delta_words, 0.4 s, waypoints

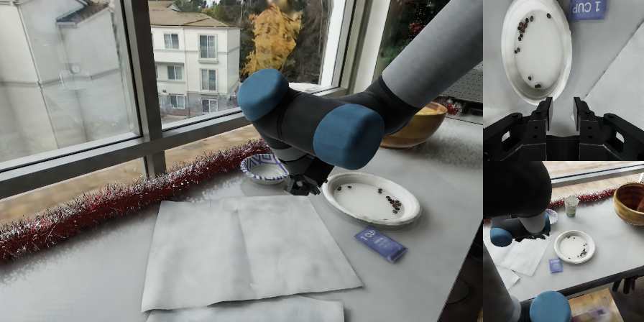R 174 306 512, 50 76 42, -57 65 -50, 24. Camera 390, 1 45 89, 100 -3 0

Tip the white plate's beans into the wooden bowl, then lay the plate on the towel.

R right 25 down 8 near 12 tipaway 1 cw 13 tipright 1 open 1
